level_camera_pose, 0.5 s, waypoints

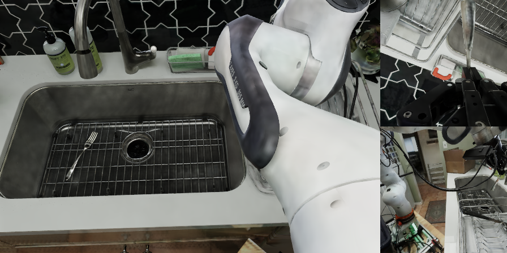R 151 522 493, -11 89 45, -90 11 -42, 6. Camera 778, -1 85 53, 100 2 0
R538631373489589545410511458006

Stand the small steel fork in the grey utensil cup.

R562625380488583555402500479000
